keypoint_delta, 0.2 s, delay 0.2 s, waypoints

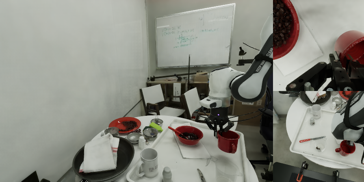R 389 414 595, 2 100 -4, 83 -4 -56, 8. Camera 534, -2 25 97, 100 7 0

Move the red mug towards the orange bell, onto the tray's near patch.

R513530500500499505488501515
